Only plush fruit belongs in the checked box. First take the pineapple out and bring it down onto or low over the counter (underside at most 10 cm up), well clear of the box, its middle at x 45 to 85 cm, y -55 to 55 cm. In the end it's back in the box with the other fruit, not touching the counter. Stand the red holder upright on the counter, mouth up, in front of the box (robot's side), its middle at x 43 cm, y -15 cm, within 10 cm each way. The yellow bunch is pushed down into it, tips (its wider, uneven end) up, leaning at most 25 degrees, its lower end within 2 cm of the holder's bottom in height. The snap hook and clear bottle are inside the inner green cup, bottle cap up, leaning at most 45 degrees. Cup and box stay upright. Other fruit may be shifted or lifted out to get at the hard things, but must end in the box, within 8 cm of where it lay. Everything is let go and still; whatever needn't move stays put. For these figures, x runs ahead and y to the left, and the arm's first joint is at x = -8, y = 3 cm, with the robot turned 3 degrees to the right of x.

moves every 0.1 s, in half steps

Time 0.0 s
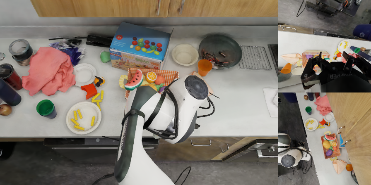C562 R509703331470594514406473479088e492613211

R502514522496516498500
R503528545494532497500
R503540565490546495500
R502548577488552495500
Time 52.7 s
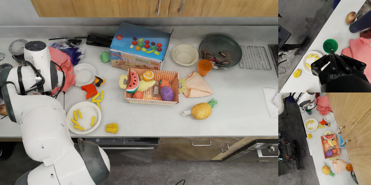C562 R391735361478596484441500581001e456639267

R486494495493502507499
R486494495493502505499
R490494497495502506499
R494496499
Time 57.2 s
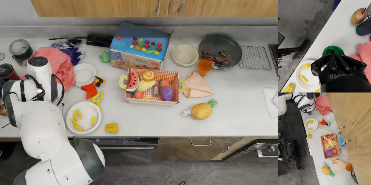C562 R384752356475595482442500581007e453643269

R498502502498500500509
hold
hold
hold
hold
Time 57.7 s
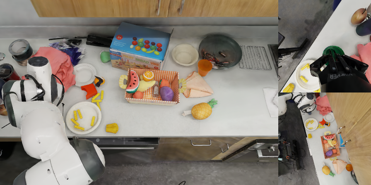C562 R384752356475595482442500581012e453644269

hold
R498502504
R497502506
R499500506
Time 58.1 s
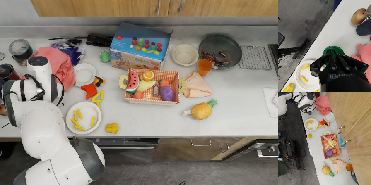C562 R384752356475595481442501581012e452644269

R500500504
hold
hold
hold
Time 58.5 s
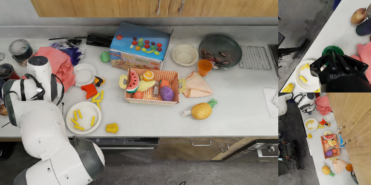C562 R384752356475595481442501581012e452644270

hold
R510464505
R521430512
R543408529505502492500
R562396541512502485500
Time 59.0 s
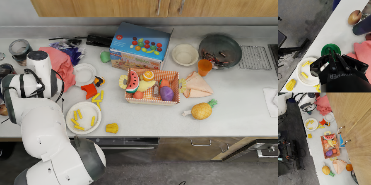C562 R386745359475595482442501582012e453643269

R579426549517504474500
R587462549522504464500
R569490535519504468500
R565510535520504464500
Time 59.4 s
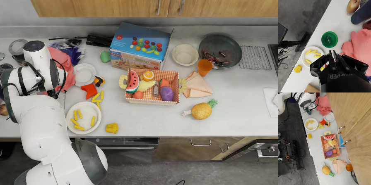C562 R398738367488599490445501583012e454641268

R566518543524504462500
R554516540521504468500
R557520548523504468500
R565522555526504464500
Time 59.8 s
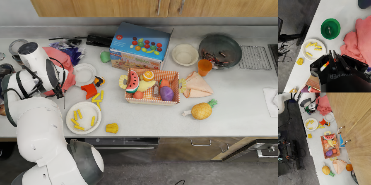C562 R407740372504600498447503585012e452642267

R555518548523502470500
R553518550523502468500
R549516549523500470500
R549512549523500470500
